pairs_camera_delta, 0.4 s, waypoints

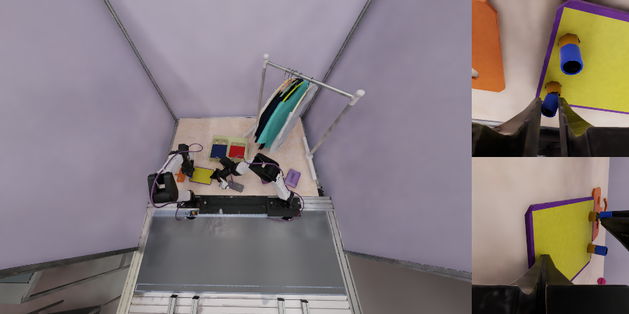R -173 150 996, -79 57 22, -54 -50 -68, 0. L -323 124 979, -4 41 91, 100 -5 6, 18. Camera 962, -3 -47 -88

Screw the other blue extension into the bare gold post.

R: position x=+3 y=+5 z=+5 rotation rx=-0.5 ry=+2.0 rz=-0.6 | L: position x=+4 y=+16 z=-4 rotation rx=-4.2 ry=+25.2 rz=+51.9 grip=-18
